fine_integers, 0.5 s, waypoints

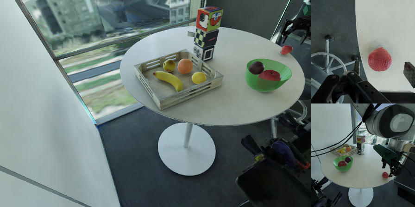R 524 -373 67, -2 2 -100, 68 73 0, 71. Camera 162 535 449, 63 -26 -73, -45 -89 -7
52354,-37267,6699,-11378,-29037,-198,7110

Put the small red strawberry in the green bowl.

52755,-37423,2410,-11452,-29233,-46,7076
